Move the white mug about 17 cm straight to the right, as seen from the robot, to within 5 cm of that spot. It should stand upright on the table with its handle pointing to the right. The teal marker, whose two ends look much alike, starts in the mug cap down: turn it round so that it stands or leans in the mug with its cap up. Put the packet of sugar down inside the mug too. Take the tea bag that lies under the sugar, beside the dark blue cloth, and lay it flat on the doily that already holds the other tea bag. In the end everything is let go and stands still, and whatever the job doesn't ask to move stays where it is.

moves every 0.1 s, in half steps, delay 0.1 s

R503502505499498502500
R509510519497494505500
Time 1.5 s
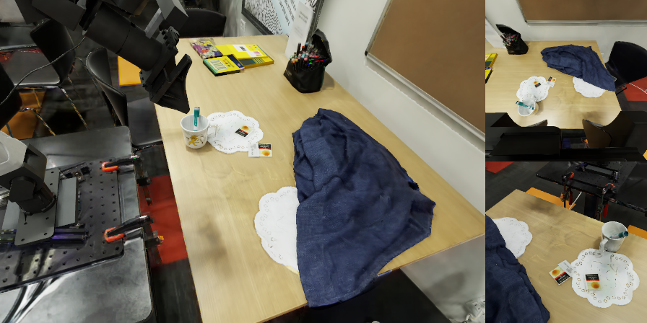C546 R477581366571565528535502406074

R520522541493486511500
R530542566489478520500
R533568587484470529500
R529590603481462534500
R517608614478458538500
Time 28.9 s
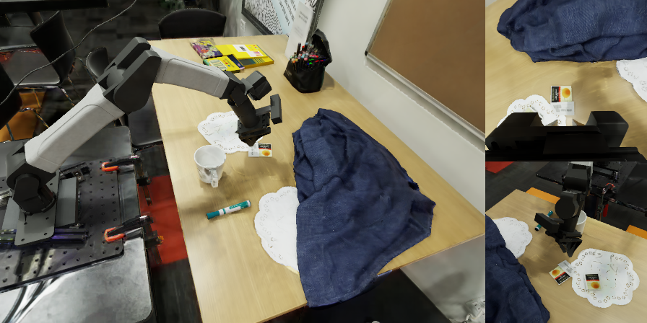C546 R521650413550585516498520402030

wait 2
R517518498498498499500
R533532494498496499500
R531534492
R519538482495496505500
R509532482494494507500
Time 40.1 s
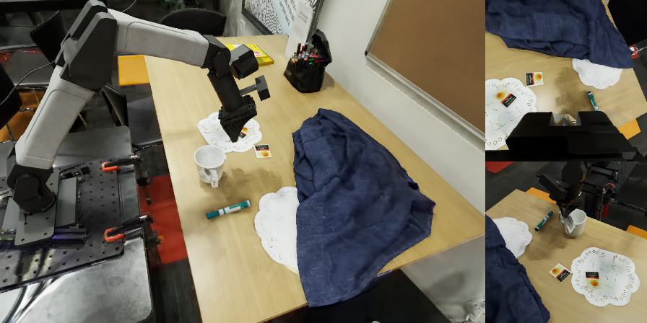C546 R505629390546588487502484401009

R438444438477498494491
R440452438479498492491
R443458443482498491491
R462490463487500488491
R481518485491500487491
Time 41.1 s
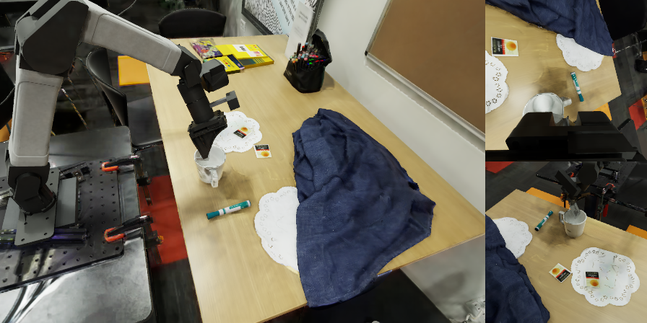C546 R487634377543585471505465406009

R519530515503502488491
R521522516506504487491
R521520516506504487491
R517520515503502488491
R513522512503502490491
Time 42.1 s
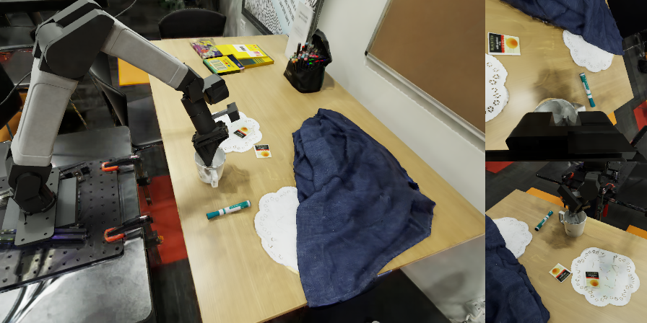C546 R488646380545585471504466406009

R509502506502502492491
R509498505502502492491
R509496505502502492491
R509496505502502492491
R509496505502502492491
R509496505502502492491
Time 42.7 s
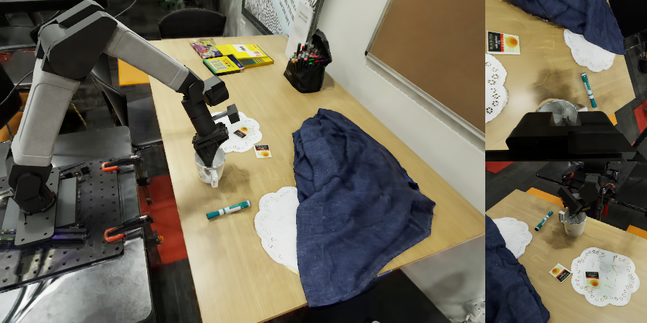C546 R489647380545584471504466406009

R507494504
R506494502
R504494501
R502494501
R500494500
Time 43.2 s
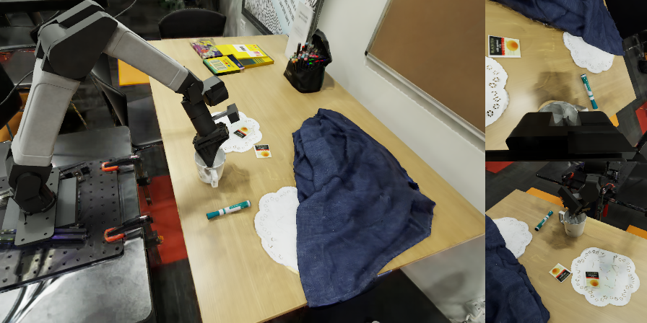C546 R489647381548583471502466406009

R500494500
R500494500
R500494500
R502494501
R502494501
R502494501
R502494501
R502494501500500500514
R502494501500500500514
R502494501500500500514
R502494501
R502494501
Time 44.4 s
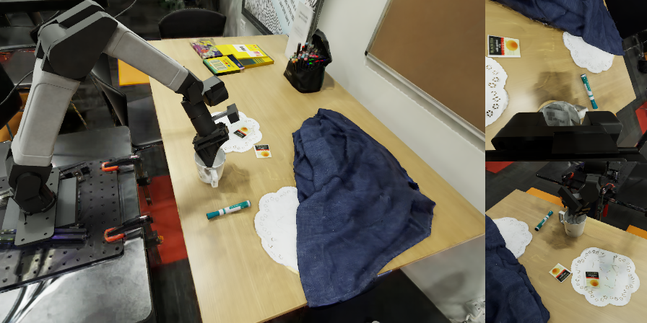C546 R489647381547583471502466406023

R502496501
R502496501
R501448502
R501402502502498499500
R508386479508492494500
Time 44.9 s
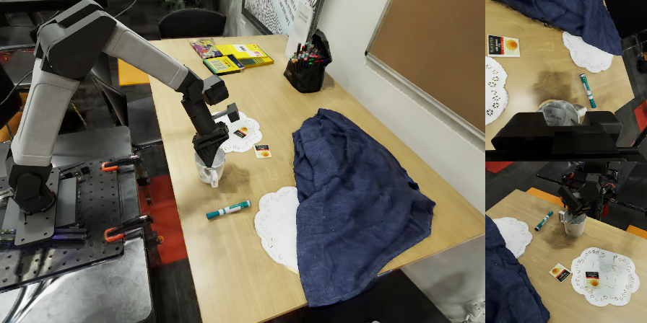C546 R489644380547583471503466406023

R512396454513488489500
R510444424515480490500
R510492407515476491500
R508522438511476497500
R517538461517470492500
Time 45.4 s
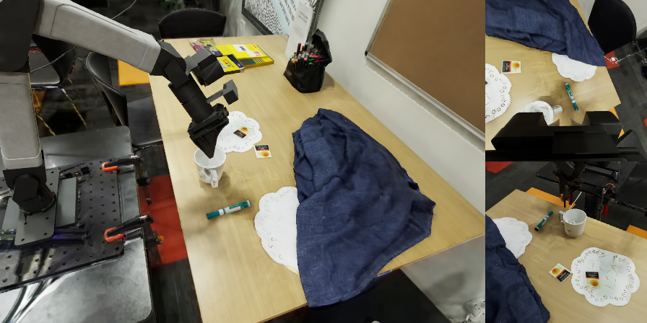C546 R491625367556580480503474403023

R528542474524464481500
R527554470529462477500
R535558462530462473500
R542556474531462469500
R542546490529462468500
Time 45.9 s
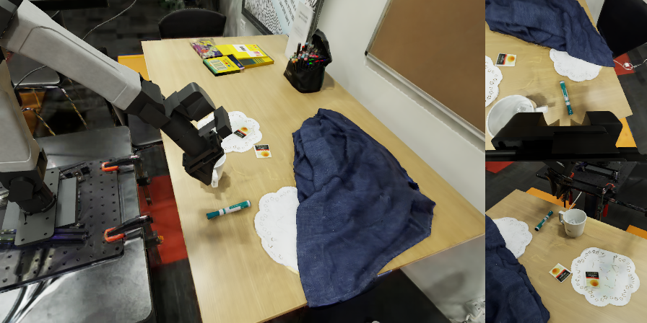C546 R491636355562579498515486402023

R541534503525464469500
R537530508522468473500
R527534507516472479500
R514540504514476487500
R505540503510480492500
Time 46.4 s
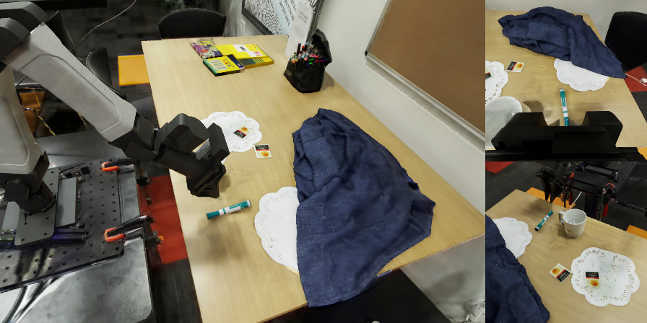C546 R496641351572567517526496404023

R501538502508482494500
R498538501507484496500
R494540500507486496500
R492542498507486498500
R492540500504488499500
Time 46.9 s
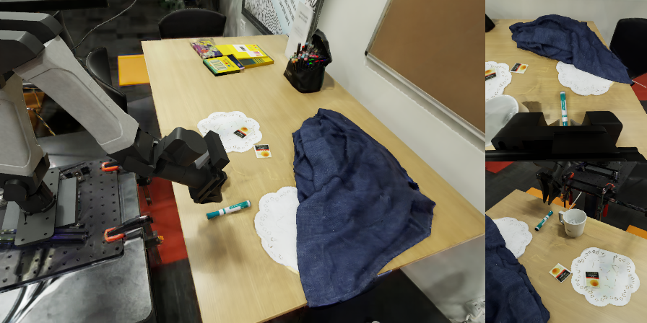C546 R498643350574562525532499405023

R491534502504490501500
R490530506502492501500
R486530505501494502500
R484532504501494504500
R482534504500494506500
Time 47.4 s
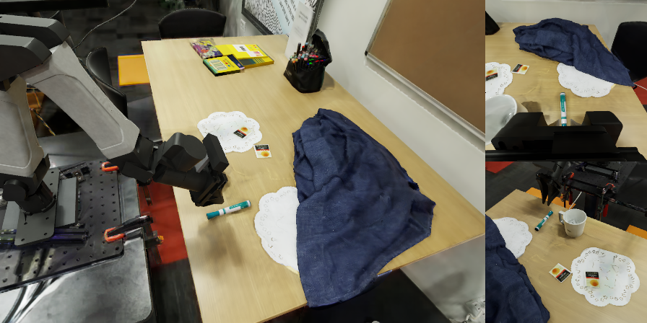C546 R499644349575560527534499406023

R485530502500496506500
R492516500
hold
R504496499
R502496499
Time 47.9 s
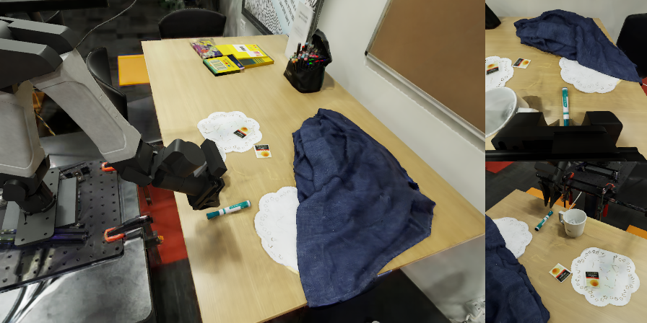C546 R497648350573562529537501407023

R500498500
hold
hold
R512518503500496500515
R521534506500492500515
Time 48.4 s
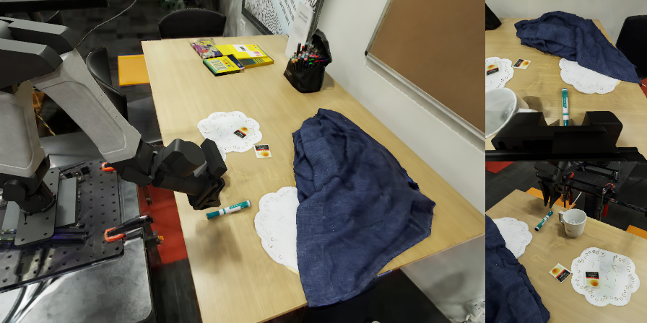C546 R497648350573562529537501407027

R521534506500492500507
R524528504501494498500
R528514505500494494500
R534512505500496492500
R528510503500496492500
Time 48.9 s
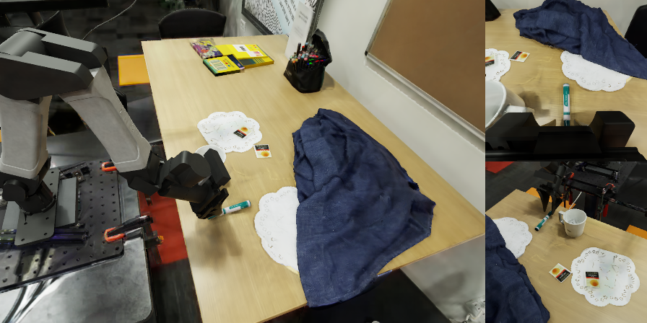C546 R498657350570564532540502408038

R522510502502498494500
R520508501502498494500
R520508501500500494500
R518508503500500494500
R518508503500500494500
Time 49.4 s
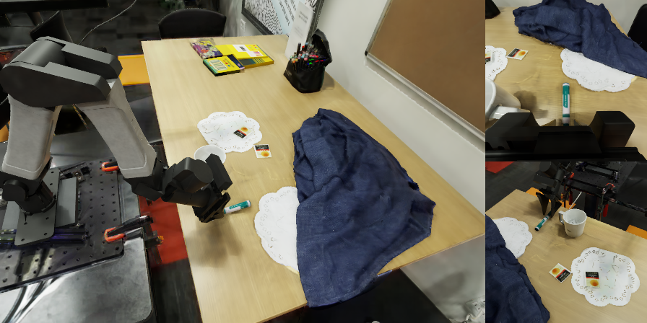C546 R499661350570564533541502409038

R516506502
R516502502
R514496502
R514494502
R514494502
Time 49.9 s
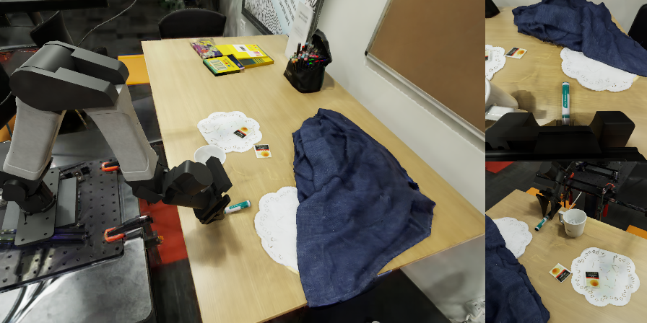C546 R499662350571563533541501409038

R512496501
R512496501
R508498502
hold
hold
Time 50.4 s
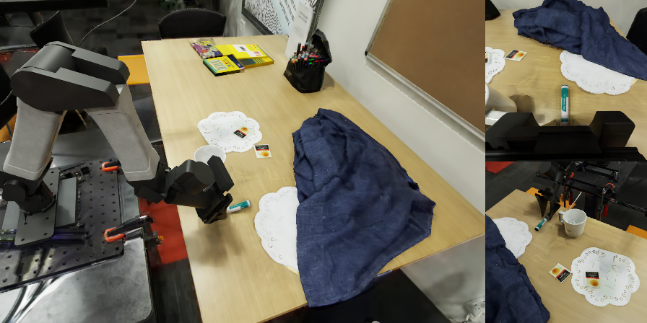C546 R501661351572562533541501409038

hold
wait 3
R501500498500500500461
R501500498500500500461
R498500499500500500476
R499500502500500500486
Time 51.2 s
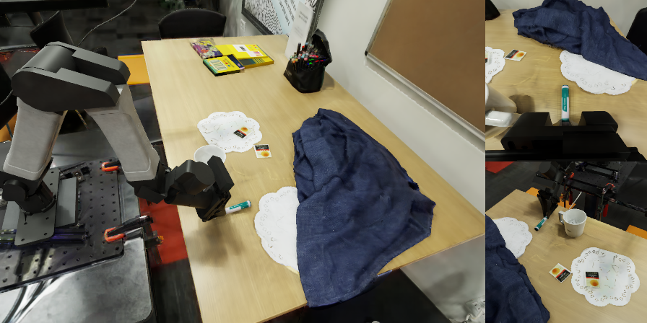C546 R501662351572562533541501409014

R500500500500500500486
R498500499500500500486
R498468499
R496436501499500502490
R490408508497500510490
R486390515494502513490
R477398523490502520490
R459418529490502530490
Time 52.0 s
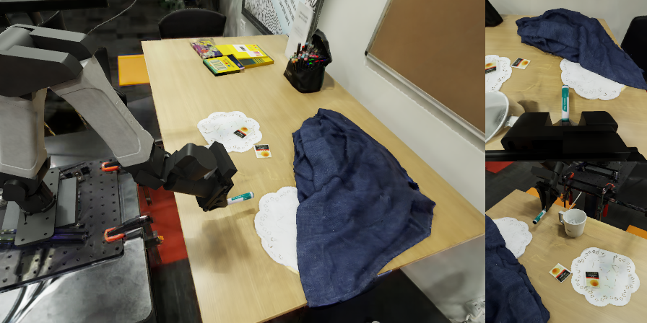C546 R503648352572562532541499409013

R439438525487504540490
R430444521488506546490
R423442523485508550490
R422438527485510550490
R414446537482510551490
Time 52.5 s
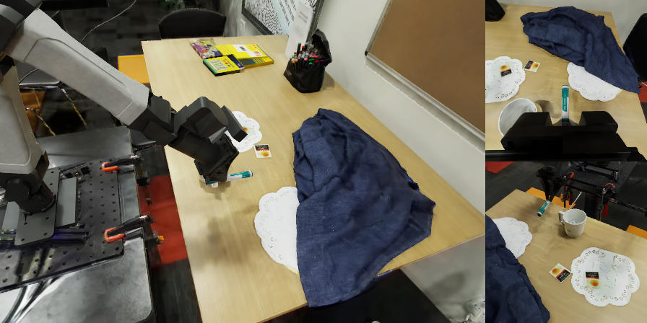C546 R499632359560575527542499409013

R404456543482510553490
R412474528486510546490
R410482528483512547490
R409492530480512551490
R418494528481512547490
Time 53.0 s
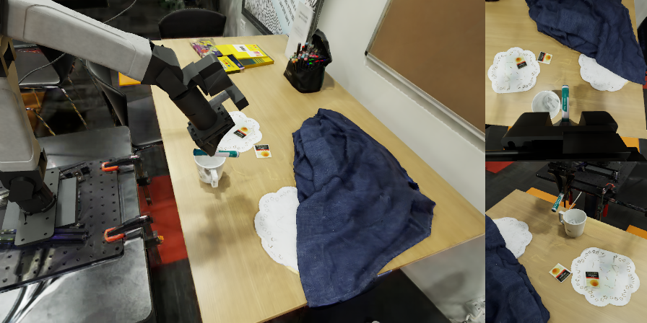C546 R490622370543588520542500409013

R415494539481510549490
R410492542479512555490
R427494526482512545490
R442510516480510542490
R452526502480510544490
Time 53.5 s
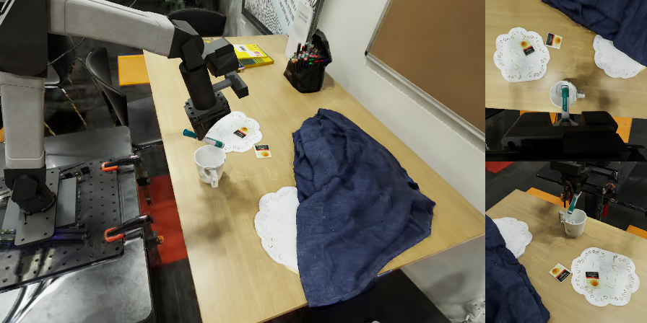C546 R481620382521597511540502409013

R474542497480508544490
R486552498480508542490
R488554497484506537490
R490548497488504530490
R491538495491504525490
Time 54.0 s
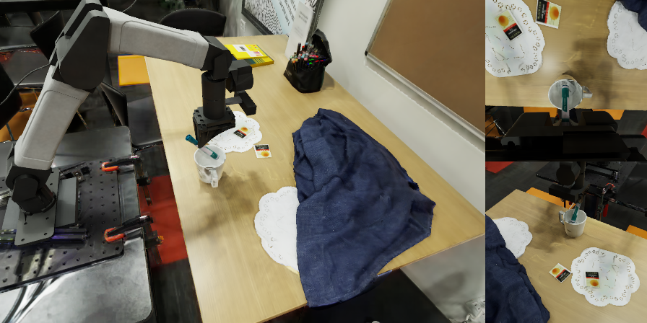C546 R482630384500600500538500408013

R489518495493504517490
R491514495497504512490
R492512498499504510490
R496514499499504510490
R496518499499504510490
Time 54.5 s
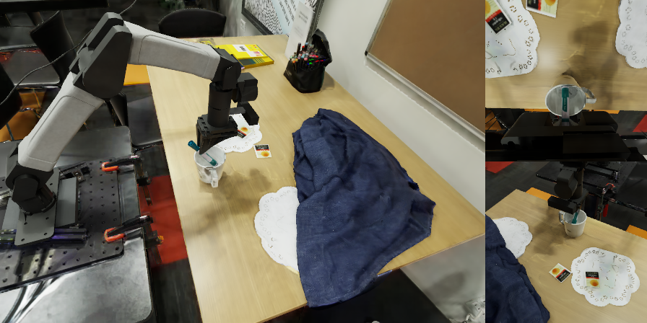C546 R482636384494600496538499408013

R494518498500504508490
R494514498500504508490
R496514501500504506490
R498514501500504506490
R496510501500504506490
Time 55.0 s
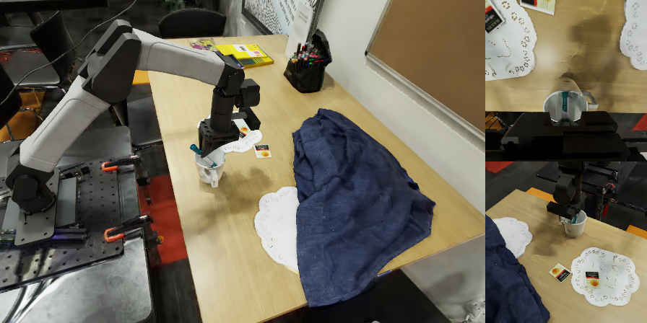C546 R483639384491599495538499408013

R498504501501504504490
R496500501
R494498498
R494498498501504504490
R494498498501504504490
R494498498
R494498500
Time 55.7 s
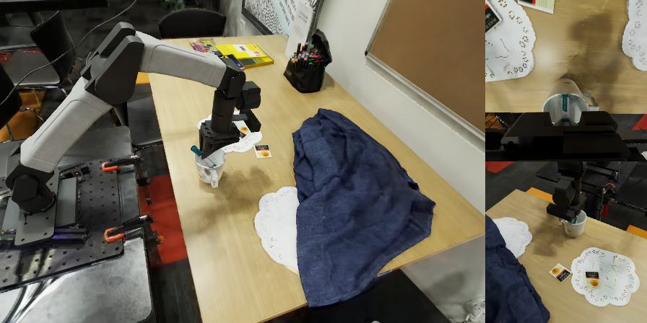C546 R483640384491599495538499407013

R494500500
R496500501
hold
hold
hold
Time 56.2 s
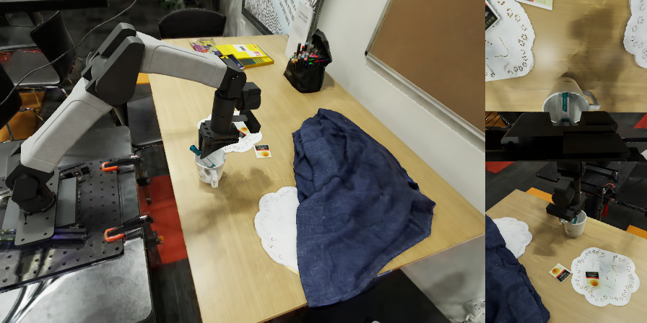C546 R483640384489599495536500407013

hold
hold
R500500500500500500519
R500500500500500500519
R500500500500500500518
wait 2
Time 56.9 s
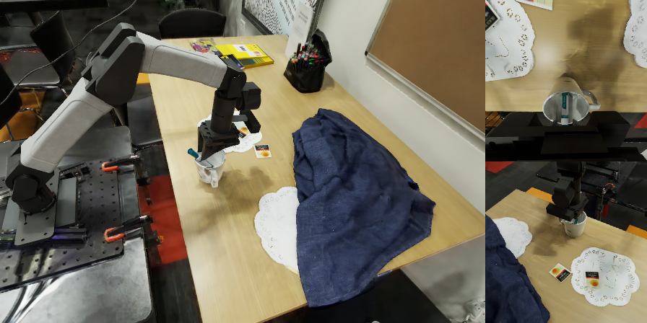C546 R483640384489599495536500407032

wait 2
R522464512505500489500
R544426522511500476500
R561438541513502468500
R567464553511504466500
R563490558509506467500
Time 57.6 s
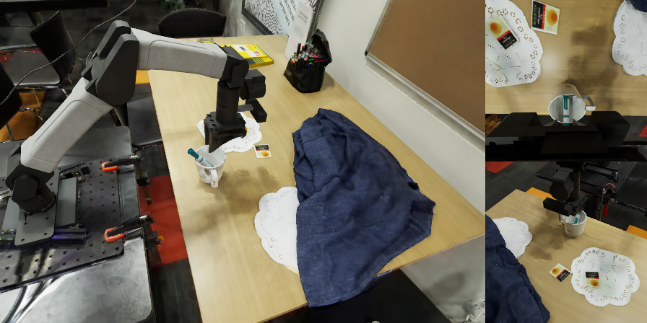C546 R489634388498600500535501406032

R565514565509508467500
R566532569509508465500
R564538564507508467500
R570534564509510459500
R576532566513512452500
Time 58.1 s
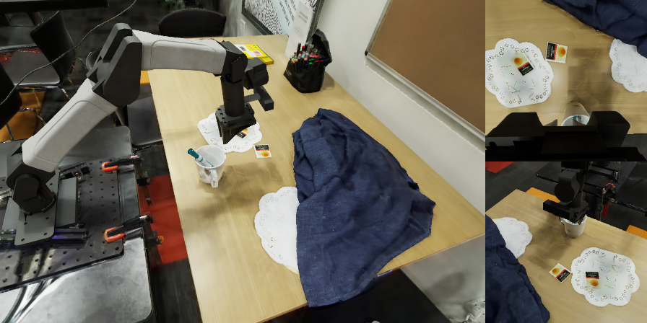C546 R499636399516599507532501405032

R578530566514514446500
R576522564517516443500
R581500567521516437500
R589480569524516432500
R595460571525516428500
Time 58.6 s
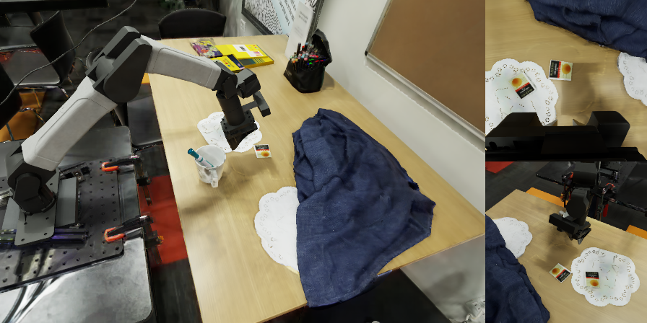C546 R506651408537592509525499403032

R595448571527516429500
R582440559524514440500
R574442540519512453500
R566450526513510466500
R557464513509508475500
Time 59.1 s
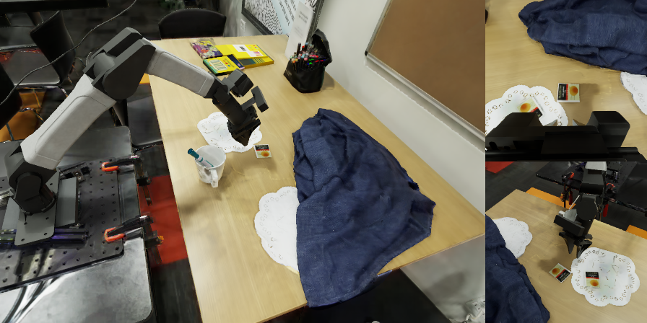C546 R517653417562577514520502402032

R547478510507508481500
R538492506504506486500
R532506498500506492500
R528512495500506494500
R528508495500506494500
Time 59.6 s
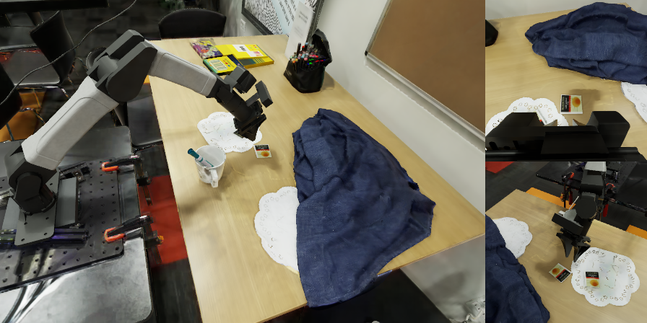C546 R523650420567572516518505402032

R526504495500506494500
R522498495500506492500
R516496494500506494500
R512496495500506494500
R512496495500504494500
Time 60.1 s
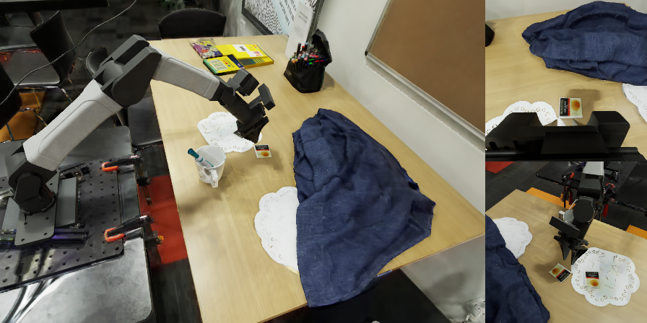C546 R525652419568572515517505402032

R512496495500504494500
R511496497500504494500
R509496496
R505498495
R503500497
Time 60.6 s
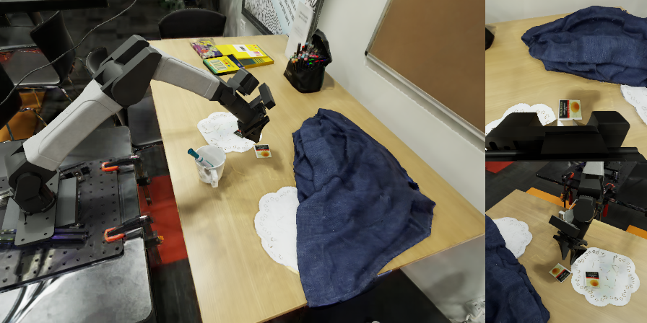C546 R526651419570570514516504401032

R499502498
R497504497
R497506497
R497506497
R497506497
R496506499
R496504499
hold
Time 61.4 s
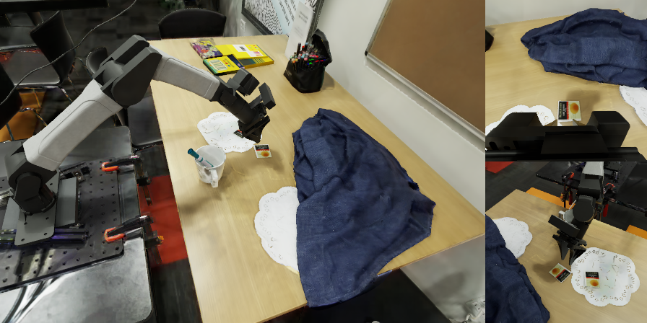C546 R527651419571569514515504401032

hold
hold
hold
hold
R518512501499498504540
R537526500497498505540
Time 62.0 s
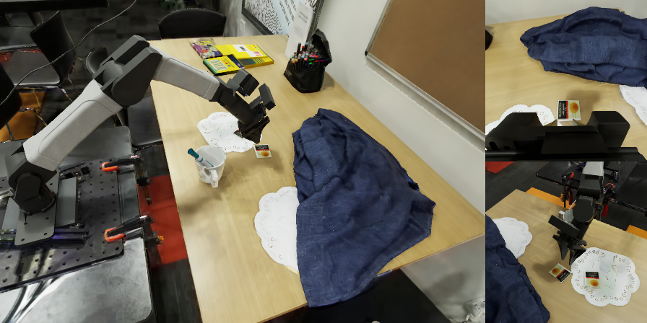C546 R527651419571570513515504401038

R535524499497498505528
R527530493494498507507
R513530491493496511500
R514526502494494509500
R504524501495494509500
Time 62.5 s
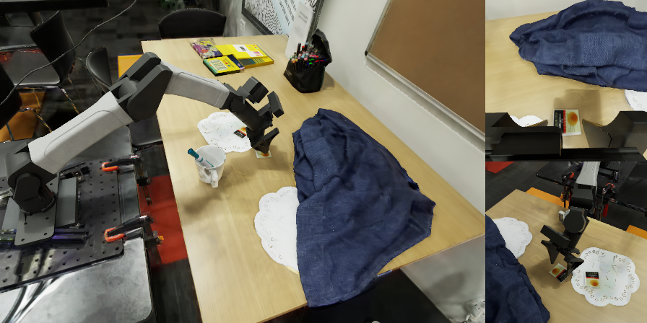C546 R534658418570571511513503401074

R494522498494494509500
R488520497494494509500
R490516497496494507500
R494510500497496505500
R496508501497496503500
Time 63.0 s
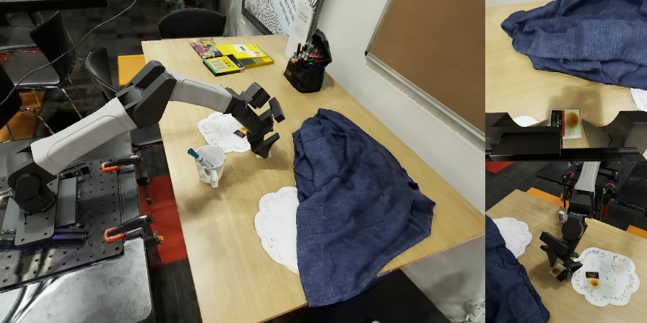C546 R534663417567573510514501401074

R494512500497496505500
R496510501497496503500
R494510500497496503500
R494510498497496503500
R494510500497496503500
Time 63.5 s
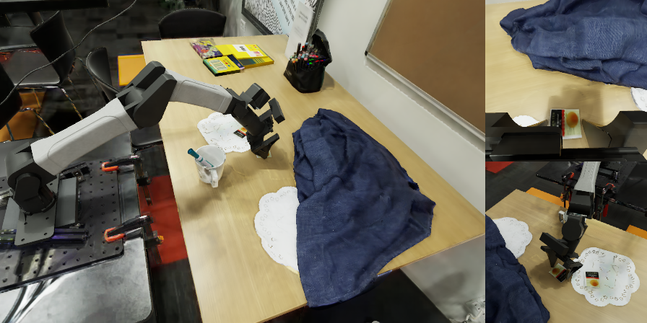C546 R534663417567574510514501401074

R494510500497496503500
R494510498497496503500
R496510501
R496510501
R496508501
R496508499
R496508499
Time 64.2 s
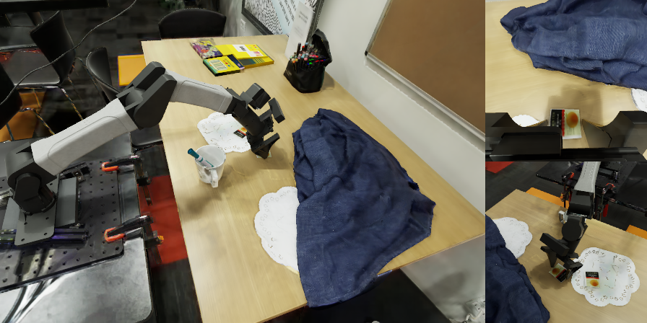C546 R534663417566574510515500401074

R496508499
R496508499
R496508499
R496508499
R496508499
R496506499
R496506499
R498502499499500502474
R500498500500500500474
R500498500500500500486
R501498498500500500488
R501498498500500500488
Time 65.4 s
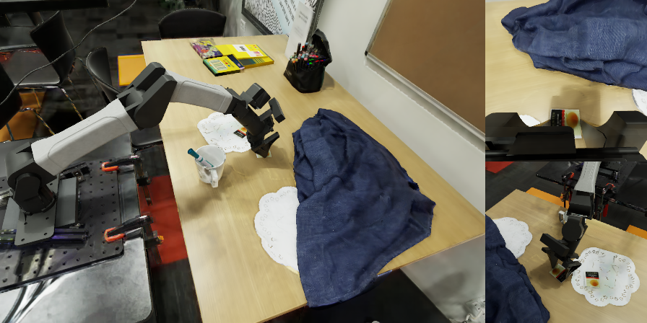C546 R534663418566574511516500401060

R501498498500500500488
R504478501501500496490
R509460505503500495490
R518418511507500487490
R527374515513500483490
R527376515513500483490
R525378515511500482490
R527380515511502480490
R527384514511502480490
R527388514511502482490
R527390514511502482490
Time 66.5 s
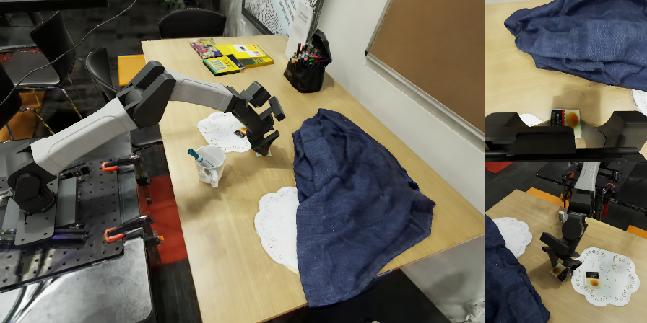C546 R534662418566574512516501401060

R529394514511502482490
R526406513510502484490
R520430510507502487490
R513460506505502491490
R508488500
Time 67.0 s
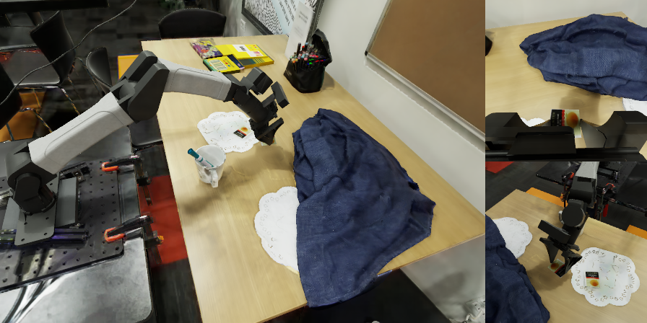C546 R536649420571569515516504401060

R504506499
R502508499
R502508499
R502508499
R500510500
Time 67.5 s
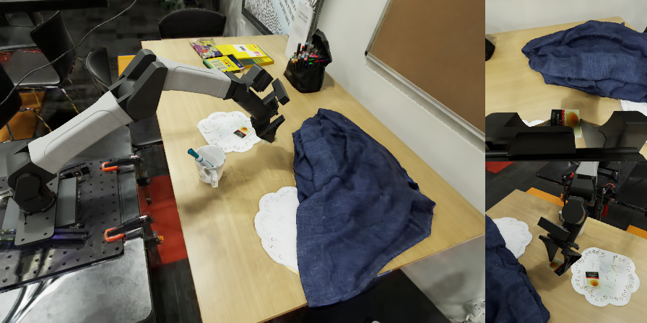C546 R537647420572568515516504401060

R500510500
R499512498
R497512497
R497512497
R495512497
R495512497
R471512515
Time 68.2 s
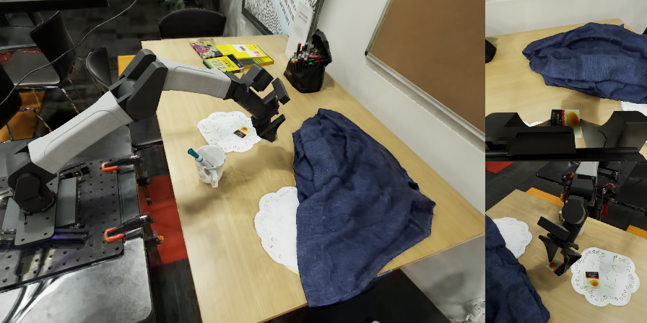C546 R538647420573567515516505401060

R448506532499500504490
R433498542
R425470565
R429440580510498492490
R442426580513500489490
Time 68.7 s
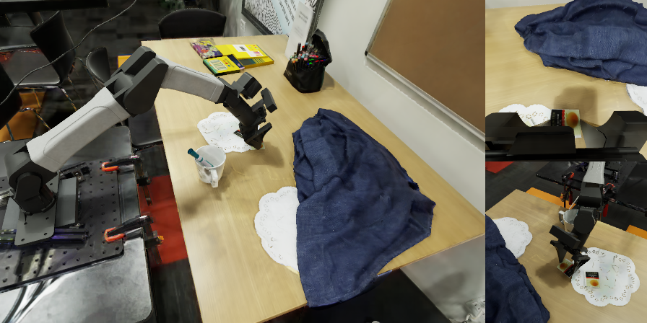C546 R526657422567573511516500401060

R448430571515502490490
R446442562513504491490
R442458553510504494490
R436470553507504496490
R430472560509504498490
